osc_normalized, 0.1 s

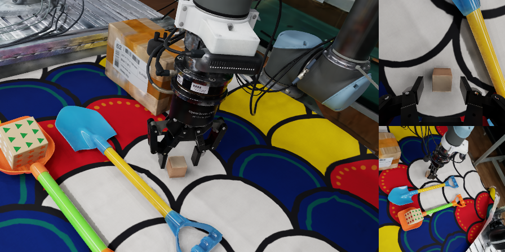R 476 51 33, 0 0 -100, 87 -48 0, 61. Camera 831 293 455, -65 -44 -61, -68 71 21

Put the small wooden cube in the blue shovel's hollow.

[-0.001, 0.000, -0.006, 0.000, -0.003, 0.005, 0.52]
